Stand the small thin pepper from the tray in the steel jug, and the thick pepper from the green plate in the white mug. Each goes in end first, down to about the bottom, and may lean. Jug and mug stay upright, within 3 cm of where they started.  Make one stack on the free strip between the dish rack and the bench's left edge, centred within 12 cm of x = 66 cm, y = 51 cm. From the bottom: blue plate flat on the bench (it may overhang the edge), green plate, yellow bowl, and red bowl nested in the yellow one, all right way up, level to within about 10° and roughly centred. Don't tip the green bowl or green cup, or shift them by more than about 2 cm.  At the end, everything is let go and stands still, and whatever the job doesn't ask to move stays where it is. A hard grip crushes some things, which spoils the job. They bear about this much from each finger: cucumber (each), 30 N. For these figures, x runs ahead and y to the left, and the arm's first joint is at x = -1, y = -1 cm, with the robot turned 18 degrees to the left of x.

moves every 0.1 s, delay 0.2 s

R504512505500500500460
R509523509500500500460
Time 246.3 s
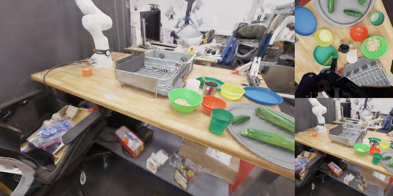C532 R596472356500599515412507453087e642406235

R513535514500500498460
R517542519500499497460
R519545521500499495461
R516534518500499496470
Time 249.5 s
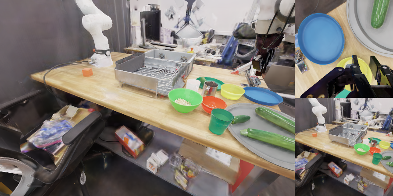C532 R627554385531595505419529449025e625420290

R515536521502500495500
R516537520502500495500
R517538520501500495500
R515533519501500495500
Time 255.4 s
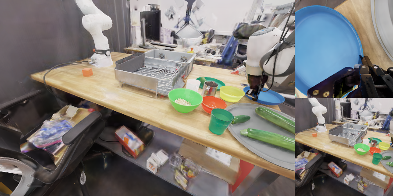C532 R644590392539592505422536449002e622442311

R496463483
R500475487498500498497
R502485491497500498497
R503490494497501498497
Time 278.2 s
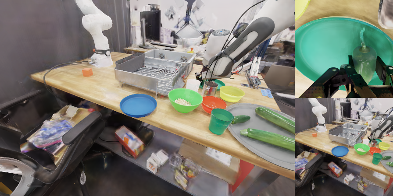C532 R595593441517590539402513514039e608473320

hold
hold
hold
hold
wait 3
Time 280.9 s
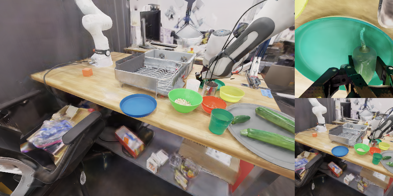C532 R594592440516591539402511515039e609471320

R497454486484515513500
R495453486484516514500
R497465491488512509500
R499480495493507505500
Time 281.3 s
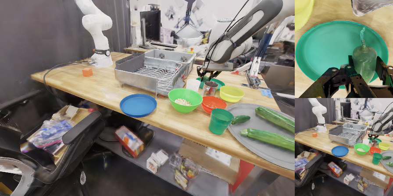C532 R592582436508596526404500527039e613464320

R501493499496503501500
R502500500498502500500
R503501501
R505500503
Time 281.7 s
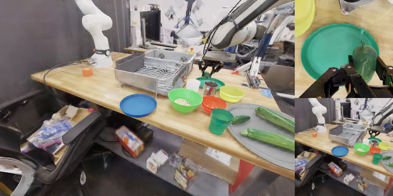C532 R591577434504598520405497532039e616459319

R504499504
R503498505
R501498505
R500499504
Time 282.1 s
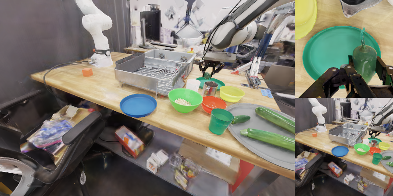C532 R592577433505598519405498532039e616459319

R499501503
R499502502
R499503501
R499502501
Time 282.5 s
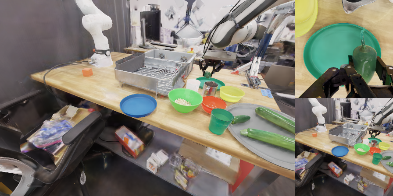C532 R592576434505598519405498533039e616459319

hold
hold
hold
hold
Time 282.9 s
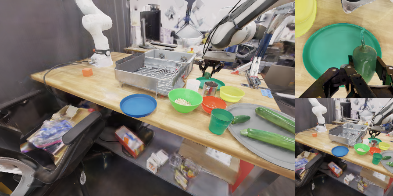C532 R592577435505598519406498533039e616460320

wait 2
R495491496496504504500
R489483493491509508500
R484473491487513512500
R481466491486515515500
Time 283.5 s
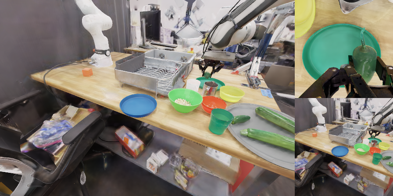C532 R591576434503599516407497537039e617460320

R481463491485516516500
R482463489485517516500
R481464488484517516500
R480465488484517516500
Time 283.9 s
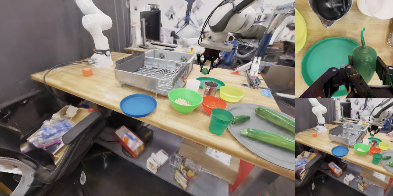C532 R584567431490599502415490552039e619460320

R478466488484517517500
R478468488484517517500
R477472488484518517500
R476475487484518516500
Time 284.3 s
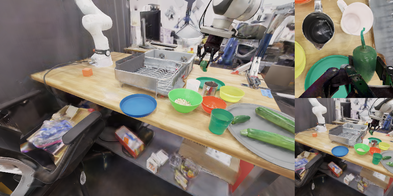C532 R577556426473596489427487568039e622460321

R473480486484518516500
R471483484484518516500
R470489481484518516500
R470494478484518516500
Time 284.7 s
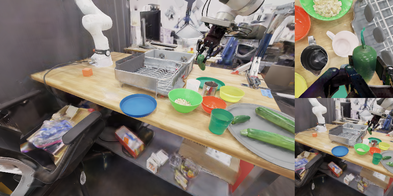C532 R569549422455587481443489581039e625460321

R473504476483518516500
R476511475483518516500
R484522480484519515500
R491530485485519514500
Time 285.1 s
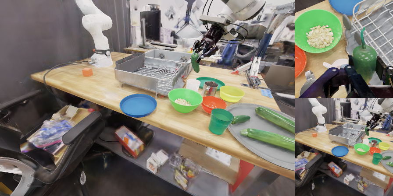C532 R559548416438574475458495591039e628460322

R501538492490515509500
R507540497494510505500
R508533501498506502500
R506527503500504501500
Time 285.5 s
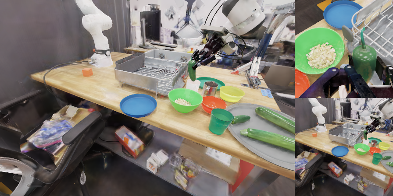C532 R557558412427564475471504596039e631463323

R505522505502503501500
R505519507503502501500
R505517508503502501500
R505515508503502501500
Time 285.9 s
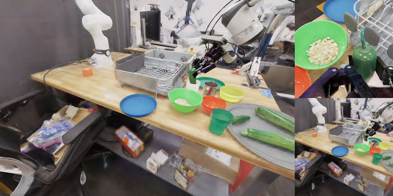C532 R559565411426563475473506596039e632466324

R505514508503502501500
R505514508504501501500
R505513508504501501500
R506513508504501501500
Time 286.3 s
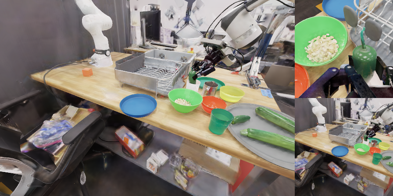C532 R559569411426563475473506596039e632469325

R506512508503502501500
R505510508503502500500
R504507507503502500500
R503505507503501500500
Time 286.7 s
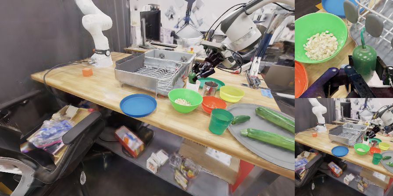C532 R560571411426562475473506596039e632471325

R503504507503501500500
R503504506503501500500
R503504505503501500500
R503504504
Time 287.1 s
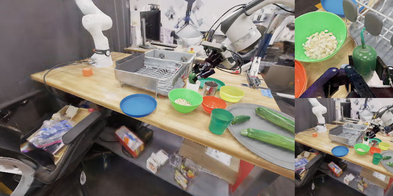C532 R560571412426562476473506596039e632471325

R502503503
R501501501
hold
hold
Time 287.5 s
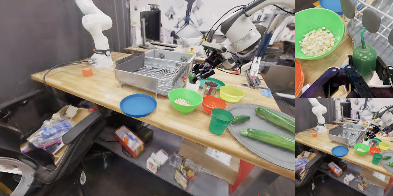C532 R561573413426563477474504596039e632472325

hold
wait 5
R501500499500500500526
R501500499500500500527
R501500499500500500524
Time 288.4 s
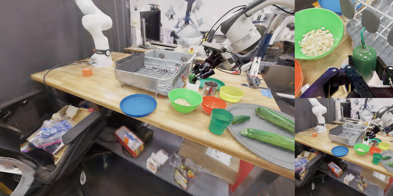C532 R561572413425563478474503597042e633472325

R501500499500500500514
R500500499500500500506
hold
hold
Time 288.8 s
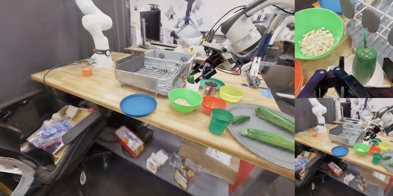C532 R561573413425563478474503597065e633471325

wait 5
R509490502
R516482505
R530468508502498498500
R540458509504496497500
R548455506508491493460
R552457504512488489460
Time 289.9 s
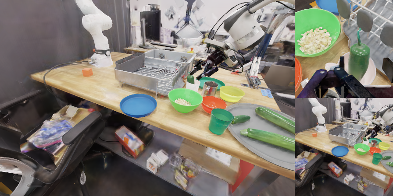C532 R566566417425563481475500597065e635468324

R552465501514486487464
R549473499514486487473
R541482496511487489482
R543491496511488489492
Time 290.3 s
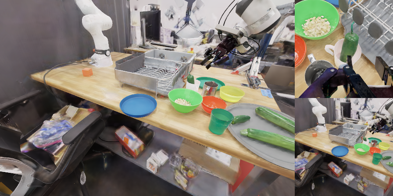C532 R580554422432572485466487593034e638459322

R546498498512488488500
R543501500511489489500
R544506502512490489500
R546511503514489489500
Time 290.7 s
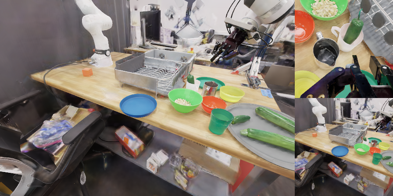C532 R592550422440579488455479587026e640452319

R541513502512490489500
R541518501513490489500
R541522502514489488500
R536521501512490489500
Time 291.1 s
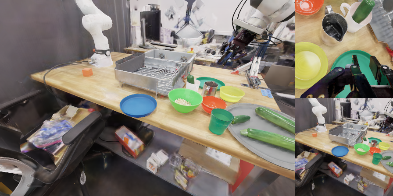C532 R604554424448585495446472580026e642449318

R536524500512490489500
R537525501513489489500
R533523501512490489500
R533526502513489489500
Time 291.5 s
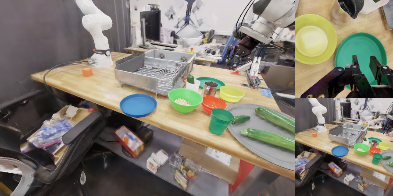C532 R615561426456590503437467570026e643448317

R530527503513489489500
R527527503512490490500
R518519502508492492500
R510518504507493494500
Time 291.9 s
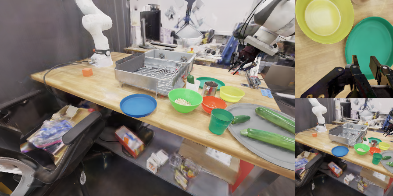C532 R624569426463592512429464560026e644448317

R504518506506494494500
R501519508506494495500
R499520508505494495500
R498519509505495496500
